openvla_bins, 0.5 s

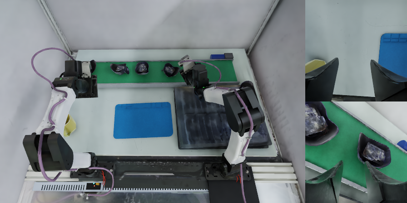R 200 -154 1066, -20 -58 79, 83 -53 -18, 37. L -295 -33 924, -1 -5 100, 100 -5 0, 56. Camera 950, -2 -50 -86

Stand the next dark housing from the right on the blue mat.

128 128 128 128 128 128 108 128 128 128 128 128 128 169
